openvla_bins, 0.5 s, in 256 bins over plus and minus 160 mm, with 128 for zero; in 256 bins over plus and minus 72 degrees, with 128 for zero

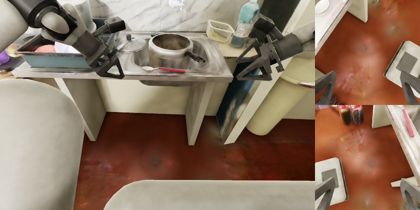R 249 -111 466, -69 32 66, 31 -69 65, 89. L -133 -114 484, 45 39 80, 52 61 -59, 89. Base. Camera 419, 0 -69 -72

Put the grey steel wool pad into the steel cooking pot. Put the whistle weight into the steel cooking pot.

128 128 128 128 128 128 253 128 128 128 128 128 128 253 147 126 128
